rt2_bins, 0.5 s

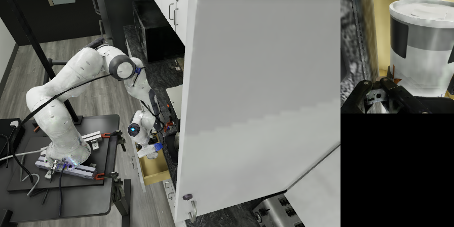R 363 173 -10, 18 29 -94, -94 -21 -25, 70. Camera 438 -577 1162, 5 66 -75, 100 -8 0

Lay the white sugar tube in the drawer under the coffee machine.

0 129 129 82 128 128 128 169
